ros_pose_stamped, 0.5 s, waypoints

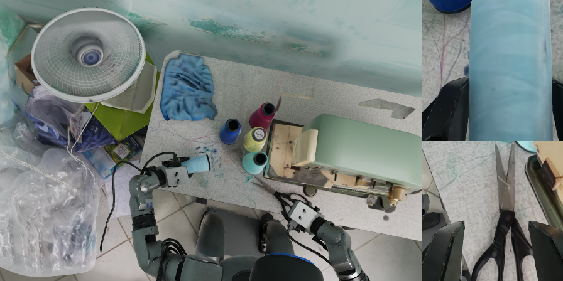R 180 -74 105, 29 62 -73, 93 -36 6, 36. L 232 235 73, 48 -62 -63, -87 -40 -28, 42. Camera 170 154 1052, 16 3 -99, 22 -98 0
right_pose: {position: {x: 0.1798, y: -0.0745, z: 0.1048}, orientation: {x: -0.760, y: -0.537, z: -0.318, w: 0.183}}
right_gripper: {position: 0.0360}
left_pose: {position: {x: 0.2316, y: 0.2351, z: 0.0728}, orientation: {x: 0.726, y: -0.535, z: 0.417, w: 0.117}}
left_gripper: {position: 0.0425}

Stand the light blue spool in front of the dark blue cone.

right_pose: {position: {x: 0.1799, y: -0.0744, z: 0.1048}, orientation: {x: -0.760, y: -0.536, z: -0.318, w: 0.183}}
right_gripper: {position: 0.0362}
left_pose: {position: {x: 0.2437, y: 0.2005, z: 0.0897}, orientation: {x: 0.583, y: -0.760, z: 0.287, w: -0.033}}
left_gripper: {position: 0.0000}
